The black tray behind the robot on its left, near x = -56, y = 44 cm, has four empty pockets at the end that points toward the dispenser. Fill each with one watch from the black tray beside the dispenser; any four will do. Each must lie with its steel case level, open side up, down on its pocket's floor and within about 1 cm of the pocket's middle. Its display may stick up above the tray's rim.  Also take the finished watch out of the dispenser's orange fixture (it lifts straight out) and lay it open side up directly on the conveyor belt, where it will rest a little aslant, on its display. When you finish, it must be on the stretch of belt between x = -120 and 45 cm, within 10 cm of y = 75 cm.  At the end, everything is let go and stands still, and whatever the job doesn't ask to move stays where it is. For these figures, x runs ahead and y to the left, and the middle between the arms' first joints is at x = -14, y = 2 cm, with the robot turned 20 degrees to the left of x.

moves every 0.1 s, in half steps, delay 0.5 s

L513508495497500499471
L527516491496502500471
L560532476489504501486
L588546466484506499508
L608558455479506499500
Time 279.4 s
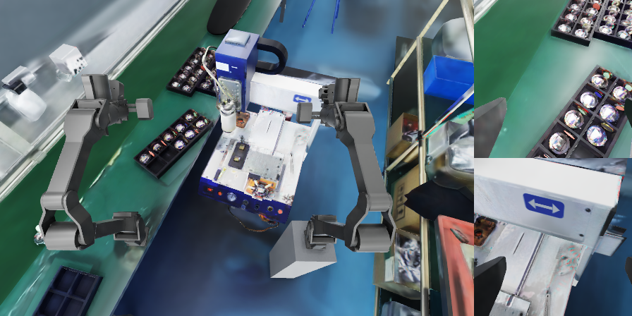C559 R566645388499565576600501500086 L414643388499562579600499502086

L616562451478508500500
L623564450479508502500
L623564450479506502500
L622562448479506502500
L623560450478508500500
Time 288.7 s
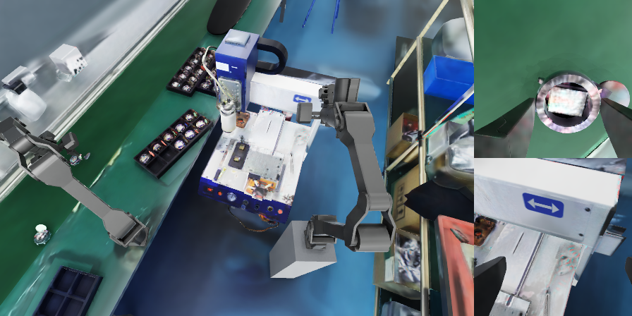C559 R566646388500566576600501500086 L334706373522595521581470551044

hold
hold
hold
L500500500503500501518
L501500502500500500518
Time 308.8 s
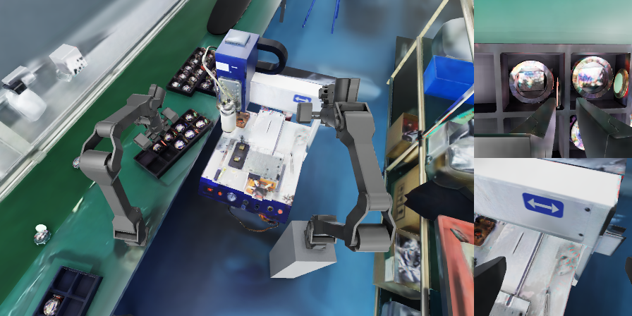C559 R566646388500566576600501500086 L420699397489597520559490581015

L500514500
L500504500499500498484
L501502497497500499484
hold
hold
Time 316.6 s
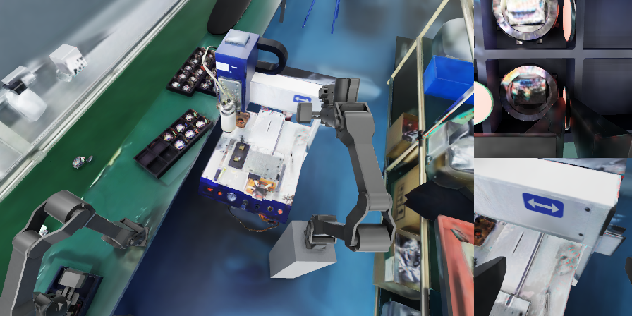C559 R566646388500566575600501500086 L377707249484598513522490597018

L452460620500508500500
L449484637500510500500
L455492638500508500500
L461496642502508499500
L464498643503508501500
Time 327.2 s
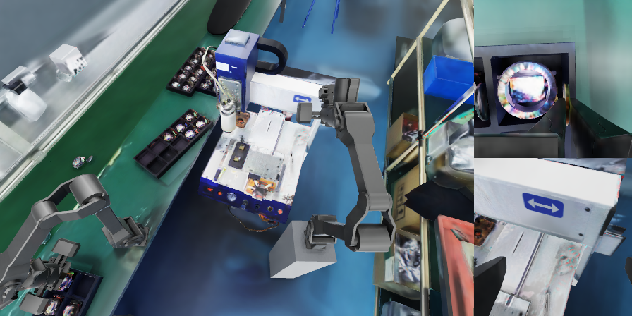C559 R566646388500566575600501500086 L366704270484598514527491596001

hold
hold
hold
hold
hold
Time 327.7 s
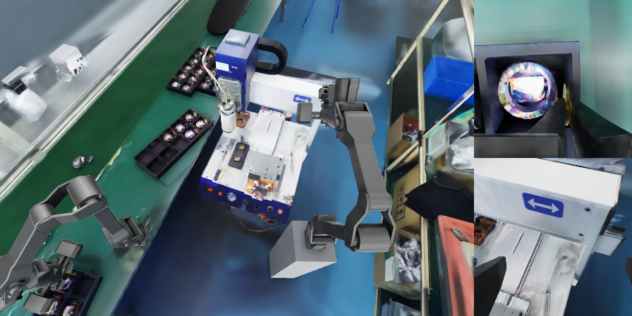C559 R566646388500566575600501500086 L366707270484598514527491596001

hold
L500500500500500500514
L500500500500500500513
L499484498500500500511
L499470498
L492440515499502503500
L487418536500504500500
L469430579500508500500
L458456614502508499500
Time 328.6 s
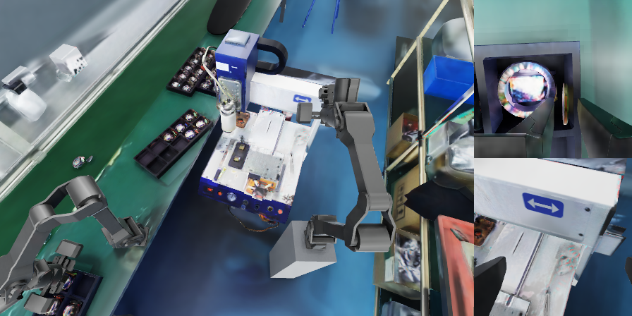C559 R566646388500566575600501500086 L365707269483598513527491596014

L456478631502510499500
L459488634502510499500
L465494636500510500500
L465496637500510500500
L474500640502510499500
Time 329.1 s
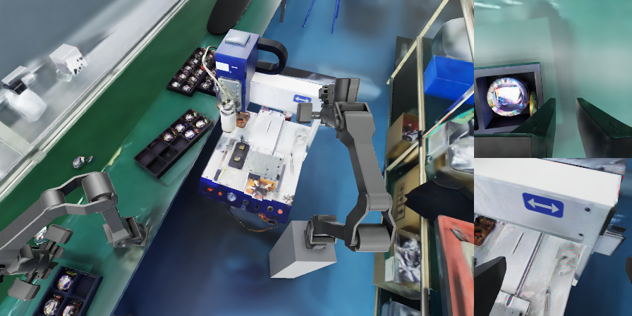C559 R566646388500566575600501500086 L362693281485598515531490595014

L480500639502510499500
L490500641502510499500
L497498641502510499500
L510498641502508499500
L517498642503510501500
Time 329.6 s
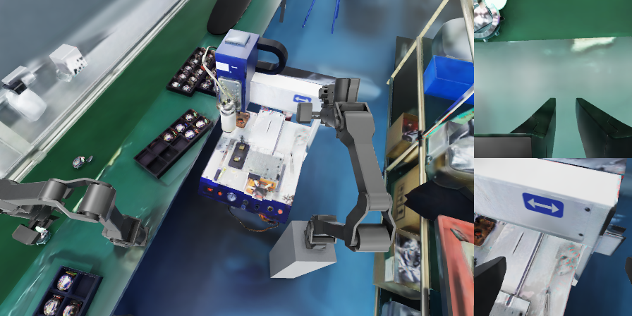C559 R566646388500566575600501500086 L353691315487598517539490591014

L534498635502510499500
L544498633502510499500
L563500625502510499500
L574500621502510499500
L588500608500510500500
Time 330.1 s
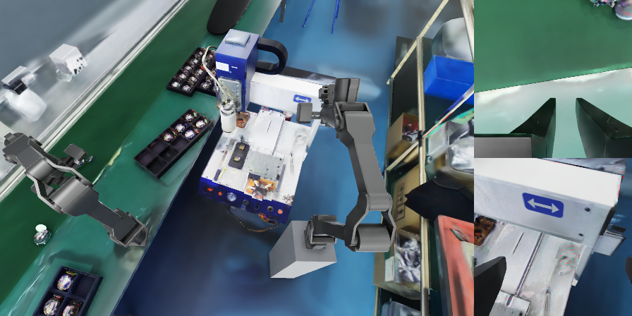C559 R566646388500566575600501500086 L352691350490598519547488587014

L599498600500510500500
L612500586502510499500
L619498578502510499500
L624500566502510499500
L627500558502510499500
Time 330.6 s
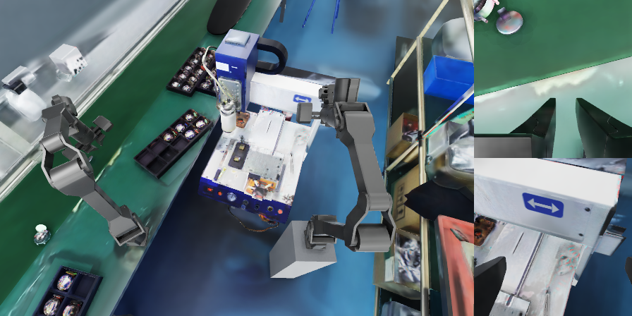C559 R566646388500566575600501500086 L367691382492598521556487582014

L631508549502510499500
L633516544502510499500
L618520531502508499500
L600522523502508499500
L565516516
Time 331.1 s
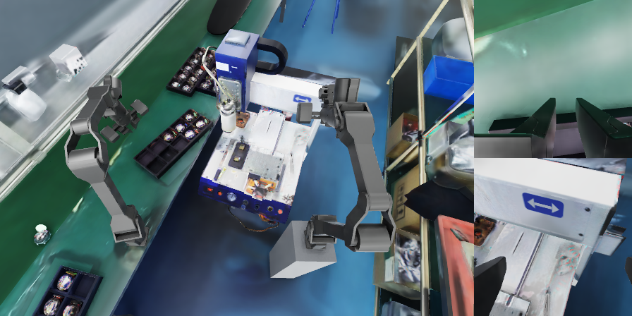C559 R566646388500566575600501500086 L397692402495597522563486577014

L541510510
L515504503
L505500502
hold
hold
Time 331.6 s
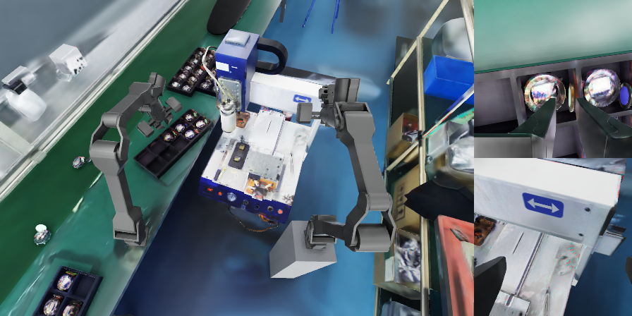C559 R566646388500566575600501500086 L426696410497597523569485571014

L497508504500498500500
L499518503501496502500
L498532501
L498540501501496502500
L501538502
L500530500
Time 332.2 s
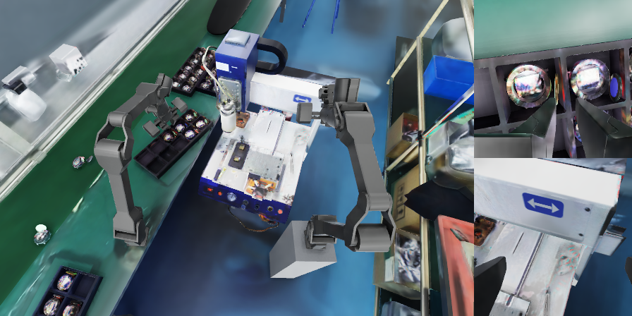C559 R566646388500566575600501500086 L429697411497597523569485571014

L500520500
L500512500
L500506500500500500485
L500502500500500500485
hold
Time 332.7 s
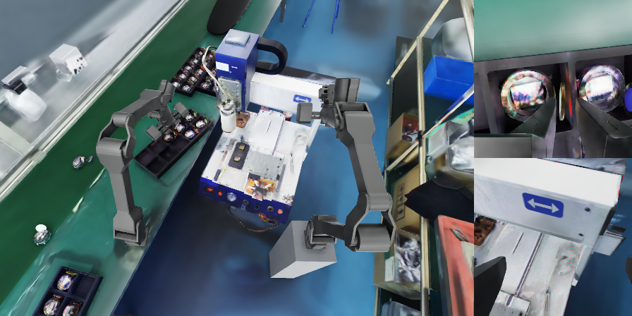C559 R566646388500566575600501500086 L429705411496597524567485573014

hold
hold
L500492500
L500484500
L501464502
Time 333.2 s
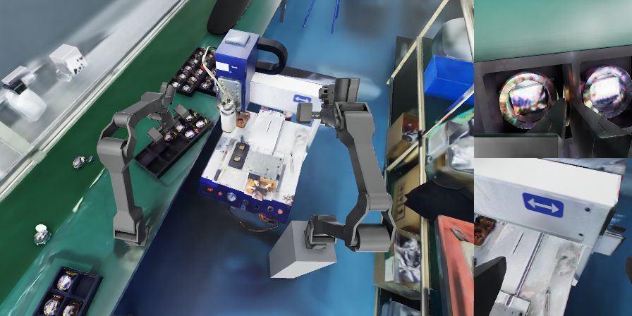C559 R566646388500566575600501500086 L429708411496597524567485573001

L498448501
L499444498
L499446498
L500468500
L500488500
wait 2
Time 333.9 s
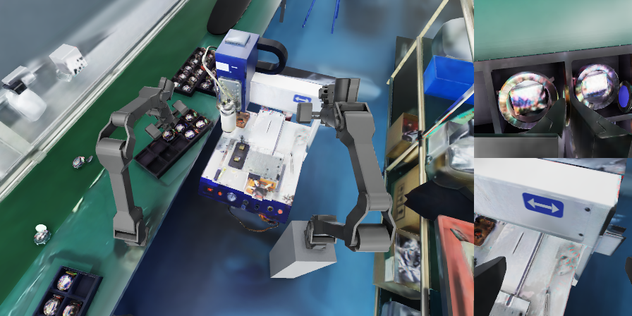C559 R566646388500566575600501500086 L429701411496597523567485573001

hold
hold
L485496497
L471494492500498500498
L433492479500494500498
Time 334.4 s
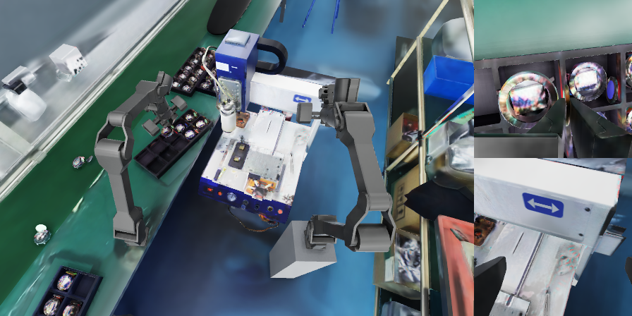C559 R566646388500566575600501500086 L429695411496597524567485573001

L403488469500494500498
L379492454498494501498
L370492446498492501498
L369496435498490501498
L373498429500492500498
L382500420500492500498
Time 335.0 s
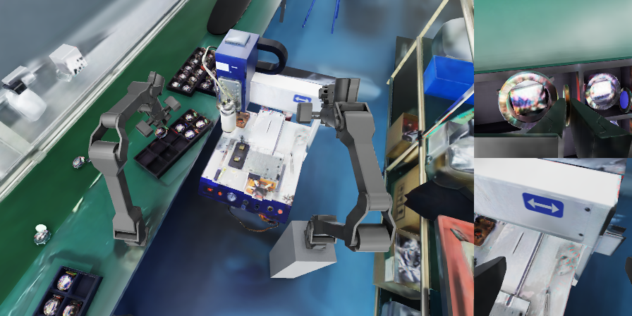C559 R566646388500566575600501500086 L420694408495597524565485575001

L389500411498492501498
L397500398498492501498
L406500389498492501498
L424500380500492500498
L433500375501492502498
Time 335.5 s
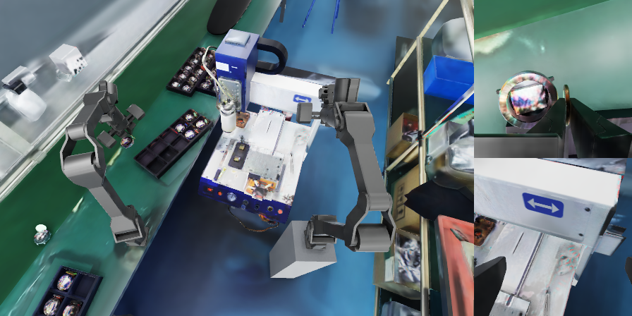C559 R566646388500566575600501500086 L388692393493597522559486579001

L452502365500492500498
L466502360498492501498
L484500357498492501498
L497500355498492501498
L511502357500492500498
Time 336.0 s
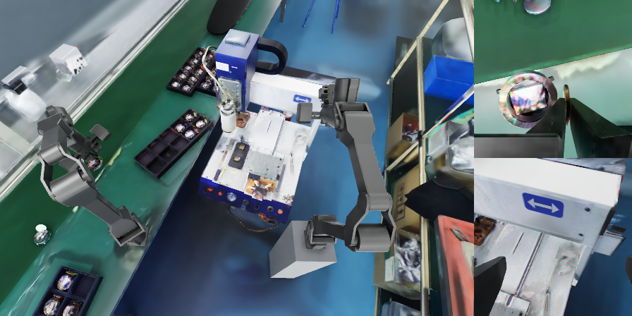C559 R566646388500566575600501500086 L364692366491597521553486584001

L521502358500492500498
L531500360498494501498
L538500361497492499498
L546500363500492500498
L552502365500492500498
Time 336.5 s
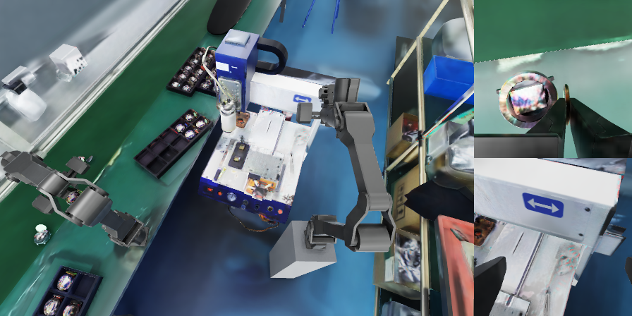C559 R566646388500566575600501500086 L358691331489597521547487587001

L558506368500494500498
L560508372498494501498
L555514388498492501498
L548522405
L530528441
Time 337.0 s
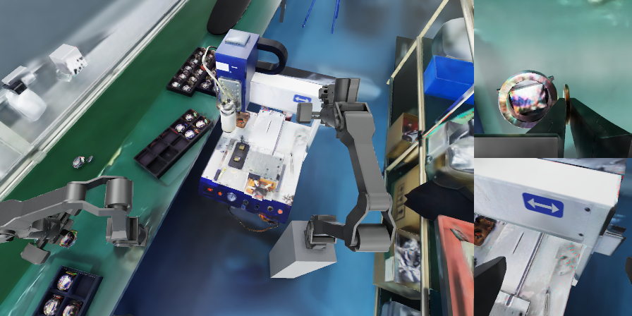C559 R566646388500566575600501500086 L366691296488597520540487591001

L515528472
L505516493
L502506499
hold
hold
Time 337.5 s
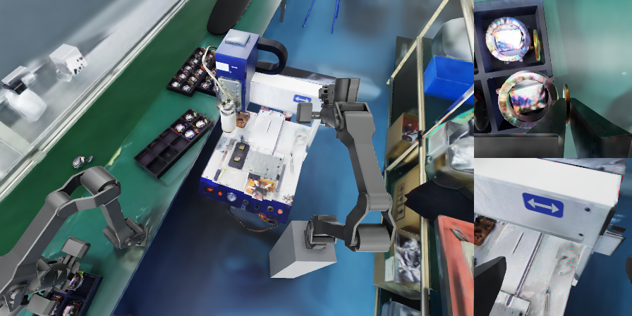C559 R566646388500566575600501500086 L379695269486597519536487593001

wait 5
L502506499
L504512498499498498498
L504516498
L501518497
L500518500
L500518500
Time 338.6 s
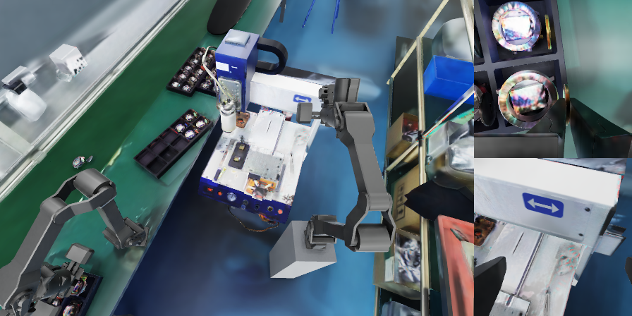C559 R566646388500566575600501500086 L380698266486597519536487593001

L499516498
L499518498
L499518498
L500518500
L499518498
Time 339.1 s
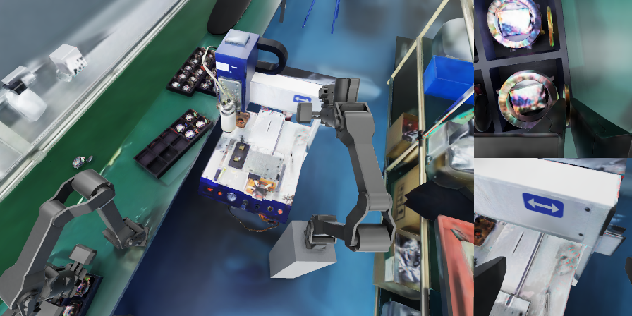C559 R566646388500566575600501500086 L381702266487597519535487593001

L500518500
L499510498
hold
hold
hold
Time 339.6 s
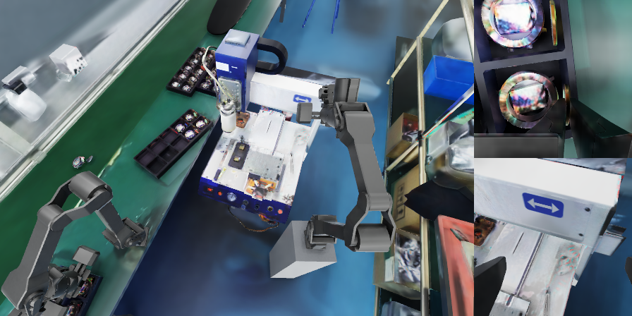C559 R566646388500566575600501500086 L381706266487597519535487593001

L500502500500500500514
L500500500500500500513
L500488500500500500512
L499472498
L496438493500500500540
L494410488500500500540
L488404477500500500530
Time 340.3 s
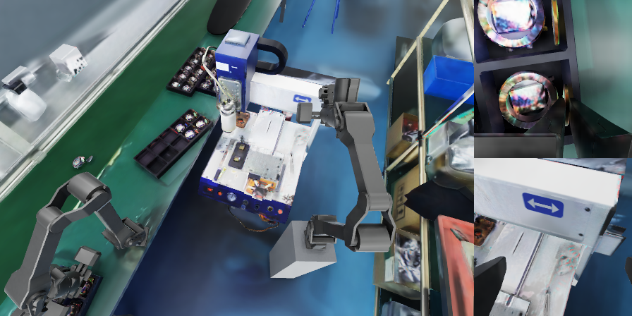C559 R566646388500566575600501500086 L381708266487597519535487593010

L482414469500500500509
L483442471
L486466478
L494488488
L497496495
